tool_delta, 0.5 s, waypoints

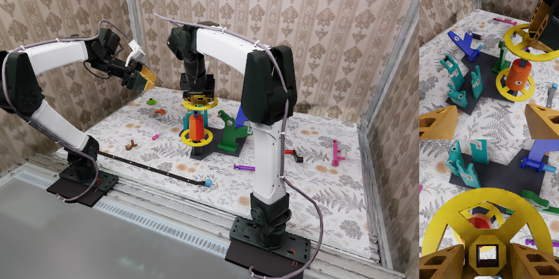R -30 353 726, 7 88 47, 100 -3 -8, 39. L -197 324 801, 90 43 7, 10 -4 -99, 60. Camera 598, 0 58 82, 100 0 0

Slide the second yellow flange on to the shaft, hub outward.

R504483505505505500461 L500500500500500500501
